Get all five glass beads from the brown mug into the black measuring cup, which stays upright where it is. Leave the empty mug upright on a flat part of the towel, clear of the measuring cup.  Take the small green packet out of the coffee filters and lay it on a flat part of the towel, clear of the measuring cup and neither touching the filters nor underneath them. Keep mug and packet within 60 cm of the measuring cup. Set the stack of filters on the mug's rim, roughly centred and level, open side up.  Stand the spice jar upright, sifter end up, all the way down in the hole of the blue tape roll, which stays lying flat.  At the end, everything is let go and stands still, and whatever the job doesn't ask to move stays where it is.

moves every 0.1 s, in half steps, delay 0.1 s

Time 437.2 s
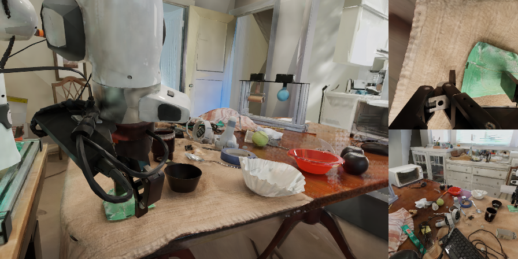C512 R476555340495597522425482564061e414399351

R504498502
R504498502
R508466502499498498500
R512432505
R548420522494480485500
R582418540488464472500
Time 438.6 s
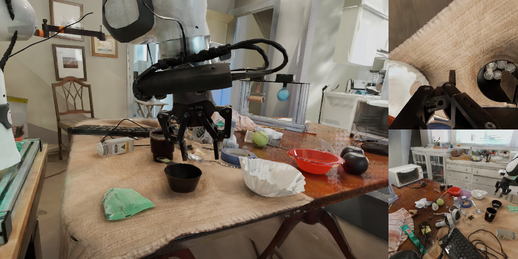C512 R510537359523597510403521515061e413396361

R618494551490450464500
R601498540492458470500
R569504522495474480500
R546506510497484488500
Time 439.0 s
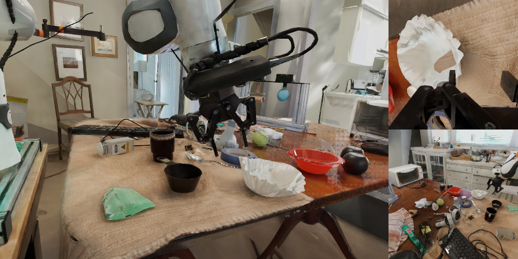C512 R525535367536593512408537490061e419400358

R527506503499492491500
R519504500499496494500
R516502500499496494500
R513502499499498494500
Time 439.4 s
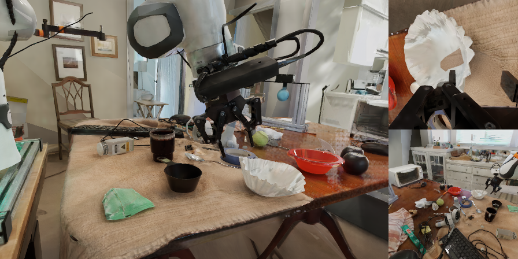C512 R527535368537592513409539486061e421401356

R512504497
R508504498
R503504498
hold
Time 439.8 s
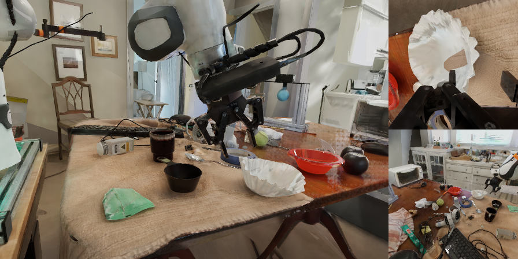C512 R529536368539591513410541485061e422402356

hold
hold
hold
hold
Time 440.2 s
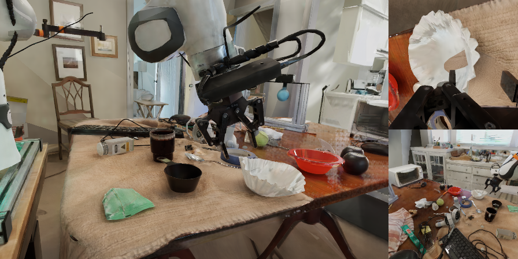C512 R529536367540591513410541485061e423402355

R510522501502496499474
R522546501501494497474
R531566505501494497478
R536578509502496499487
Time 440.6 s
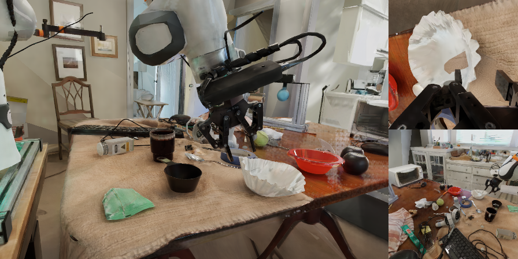C512 R530538367540591513411542484044e425404354

R532568511
R527550510
R519528505
R513512502
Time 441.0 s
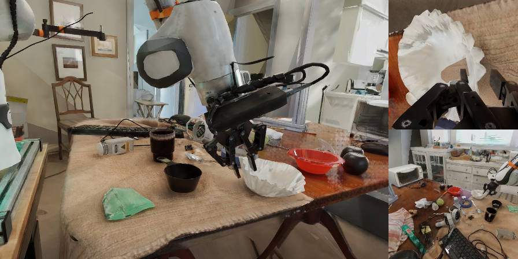C512 R534548369540591514411542483035e433410352

R507502500
R504500500
hold
hold
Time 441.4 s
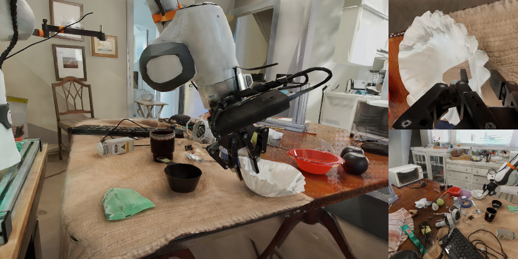C512 R535549369540590514411542483035e434411352

hold
hold
hold
R500500500502502499464
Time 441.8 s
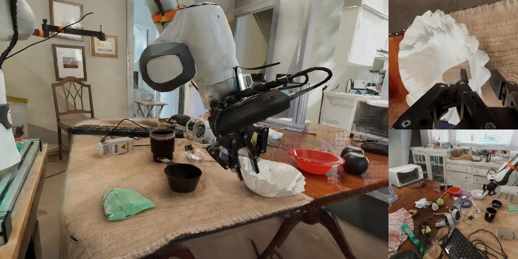C512 R535549369540591514411542482035e434411352

R500500500502502499464
R500498500500502500468
R498498501500500500477
R498498501500500500486
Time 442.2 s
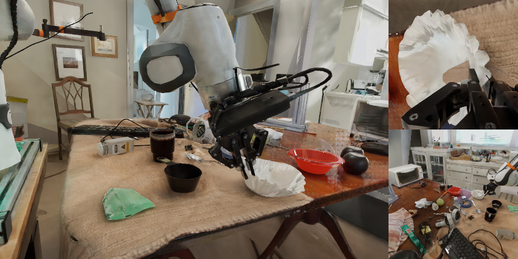C512 R535549369540590514411542483010e434411352

R498498501500500500494
R500498500500500500494
R500498500500500500494
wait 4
R493464500501504502494
R487430501501506502494
R473420509504528507494
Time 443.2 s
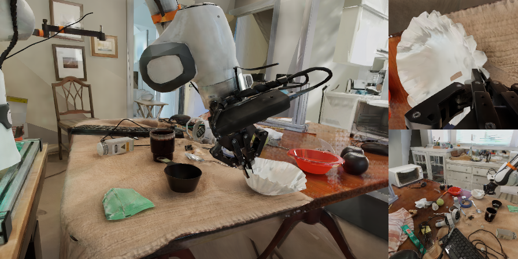C512 R536548369541590514411543484006e433411353

R453420519505546513494
R442440523505550516494
R439456527503546517494
R444466524504542514494
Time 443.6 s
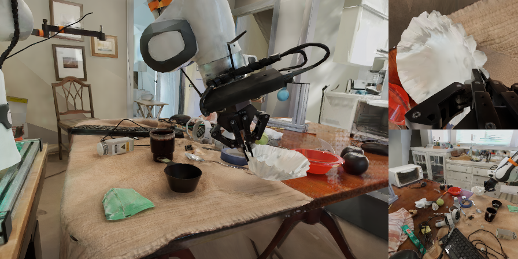C512 R534539371540591509408540502006e428405360

R449474516504540514494
R450478514503540512494
R450478514503538512494
R449478516504538511494
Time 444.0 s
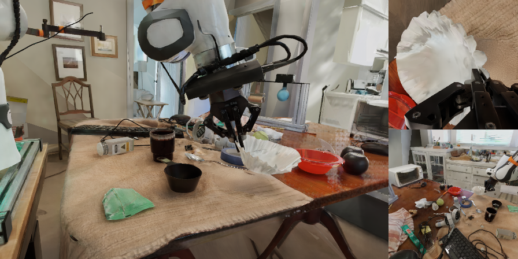C512 R530536374537593503409535522006e424401369

R450476518504536511494
R437470528506548515494
R423462539506558518494
R402454558507566519494
